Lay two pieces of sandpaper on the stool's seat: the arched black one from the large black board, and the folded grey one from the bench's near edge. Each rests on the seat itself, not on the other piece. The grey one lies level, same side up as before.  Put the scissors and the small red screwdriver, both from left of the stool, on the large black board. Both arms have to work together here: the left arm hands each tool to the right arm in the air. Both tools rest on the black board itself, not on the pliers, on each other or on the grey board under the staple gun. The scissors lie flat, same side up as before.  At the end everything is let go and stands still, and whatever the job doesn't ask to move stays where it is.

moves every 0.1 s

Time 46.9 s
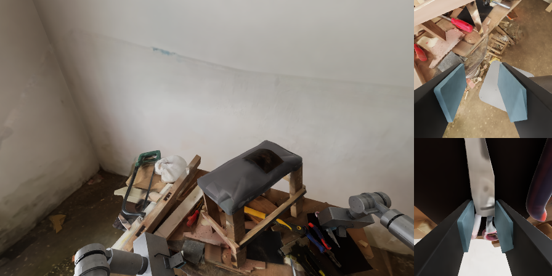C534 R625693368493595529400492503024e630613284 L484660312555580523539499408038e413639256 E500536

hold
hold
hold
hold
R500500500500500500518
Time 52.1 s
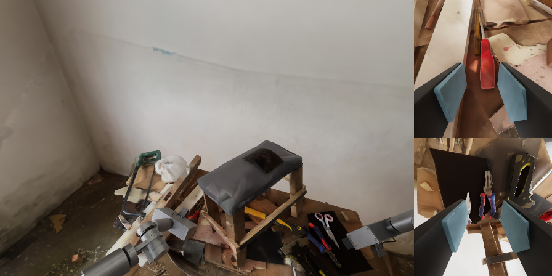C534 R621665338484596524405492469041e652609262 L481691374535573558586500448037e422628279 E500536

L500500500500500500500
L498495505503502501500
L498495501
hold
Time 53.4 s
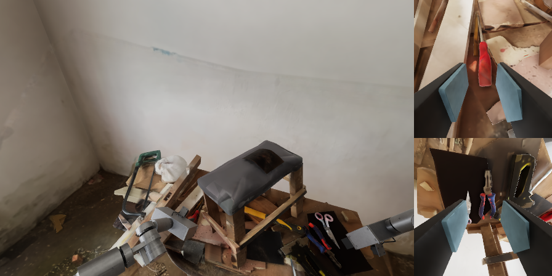C534 R621665338484596524405492469041e652609262 L481689373535573558585501448033e417627281 E500536

L502502499
L502501500
L501502499e492497507
L502502499e491496508
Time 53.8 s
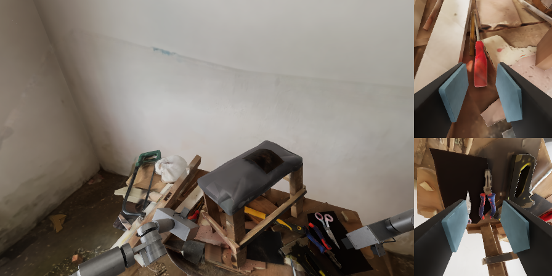C534 R621665338484596524405492469041e652609262 L482690373535574558585500448033e416627283 E500536

L500502500500500500500
L500501499
L500502500
L500503500
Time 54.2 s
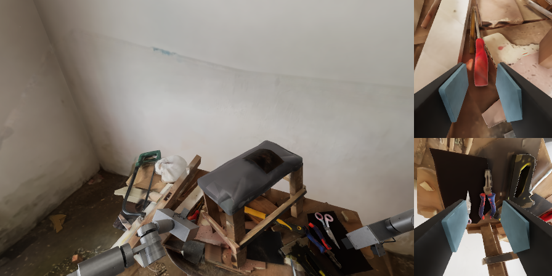C534 R621665338484596524405492469041e652609262 L482691373535574557585500448033e416626284 E500536

L501502500
L501502501
L500502501
L500502500
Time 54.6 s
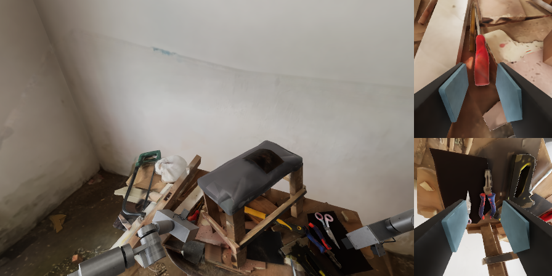C534 R621665338484596524405492469041e652609262 L482692373535574557585500448033e416626284 E500536

L500503500
L500503501e498497505
Le498497505
L501501500
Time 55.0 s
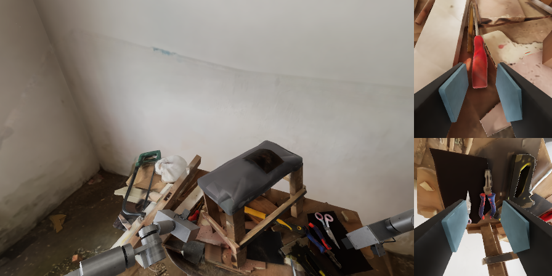C534 R621665338484596524405492469041e652609262 L483693373536574558585500448033e416625285 E500536

L500503500
L501502500
L501502501
L501502501
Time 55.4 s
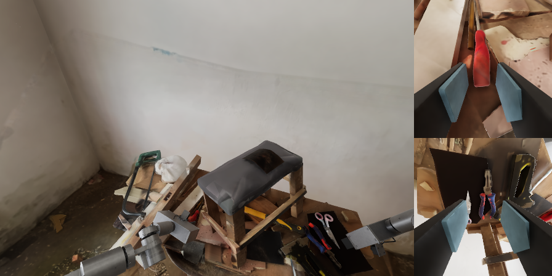C534 R621665338484596524405492469041e652609262 L482695373535574557585500448033e416625285 E500536

L500502500
hold
hold
hold
hold
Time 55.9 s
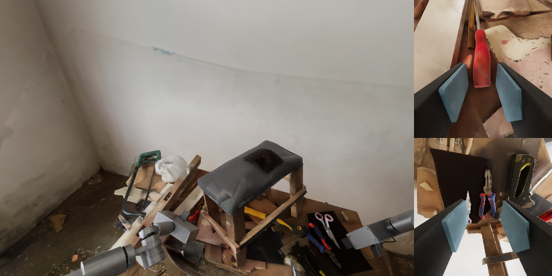C534 R621665338484596524405492469041e652609262 L482695373535574557585500448033e417625285 E500536

L500500500499500500474
L500500500500500500474
L500499501501501500488
L500501500499500500489
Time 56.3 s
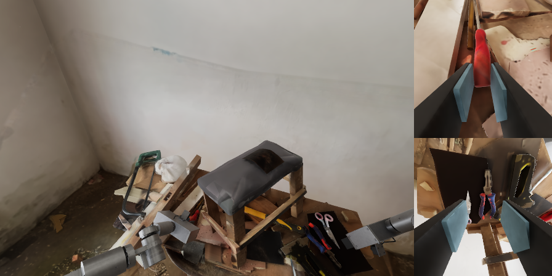C534 R621665338484596524405492469041e652609262 L482695373535574557585500448019e417625285 E500536

L500500500500500500489
hold
hold
hold
hold
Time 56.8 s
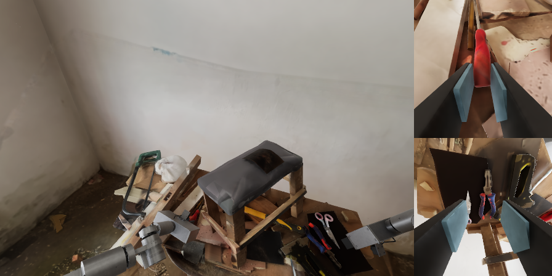C534 R621665338484596524405492469041e652609262 L482695374535574557585500448019e416626284 E500536

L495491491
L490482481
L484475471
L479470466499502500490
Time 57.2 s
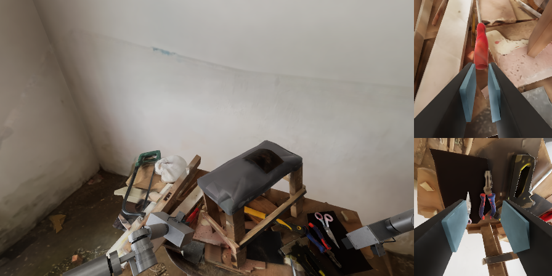C534 R621665338484596524405492469041e652609262 L477685365536574557585499448011e405629279 E500536

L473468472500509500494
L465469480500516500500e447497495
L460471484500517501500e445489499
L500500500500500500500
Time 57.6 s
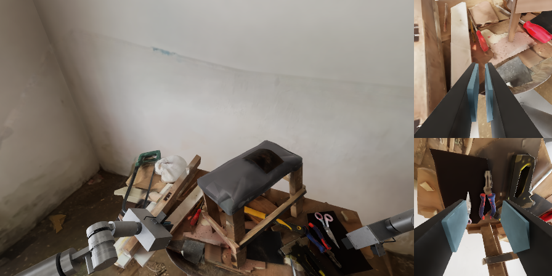C534 R620665338484596524405492469041e652609262 L465675357544574550575500434006e386629277 E500536

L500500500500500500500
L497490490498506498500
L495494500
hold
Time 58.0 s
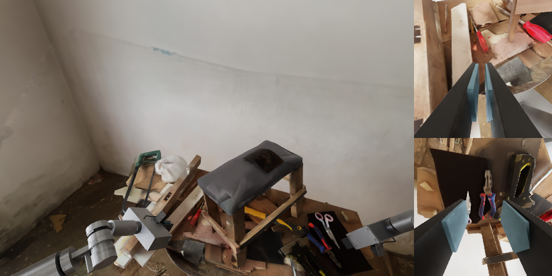C534 R621665338484596524405492469041e652609262 L465673356547574548573499431006e386628278 E500536

hold
hold
hold
L504503504501498500523
L507506507501497500523
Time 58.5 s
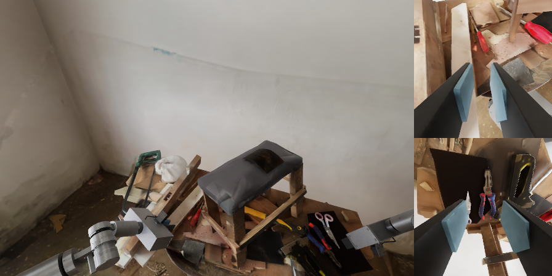C534 R621665338484596524405492469041e652609262 L466674357546574549574499432024e388629277 E500536

L509507507500496499510
L508506506501497499500e519508492
L508507505501497499500e520508491
L509507506500496499500
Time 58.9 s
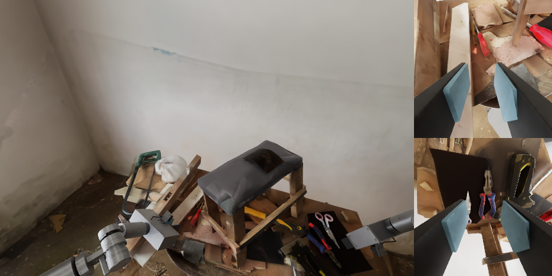C534 R621665338484596524405492469041e652609262 L470677359544573553577499436029e395632275 E500536

L509507507500497500500
L509507507501497500500
L509507507501496499500
L509506508501496499500
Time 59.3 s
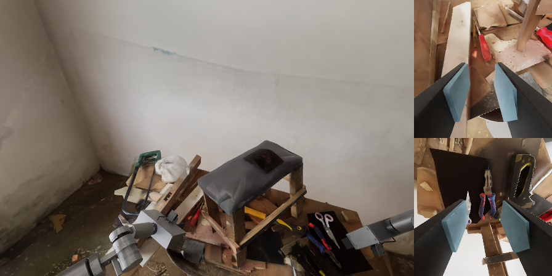C534 R621665338484596524405492469041e652609262 L473680362542572556580500440029e401632274 E500536

L506505505
L507505504500498500500
L508506506500497500500
L508506507501497499500
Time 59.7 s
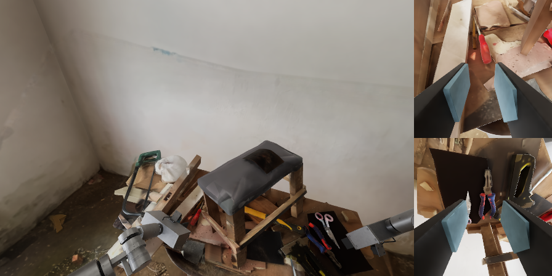C534 R621665338484596524405492469041e652609262 L477683365539571558583500444029e407633274 E500536

L507505506501497499500
L506505504500497500500
L506504505
L505504504500498499500e502497506
